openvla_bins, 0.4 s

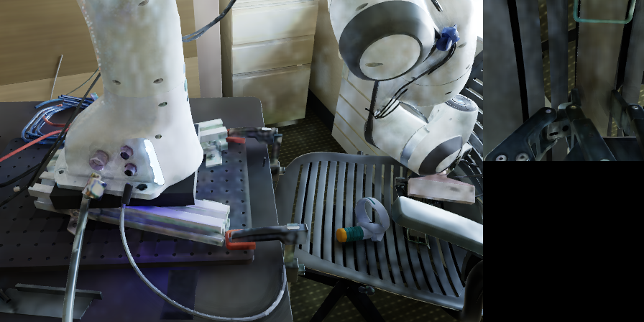R 454 117 1044, 6 69 72, -97 -12 20, 35. Camera 460, 0 -77 -64

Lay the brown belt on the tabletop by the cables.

95 92 94 128 128 128 2
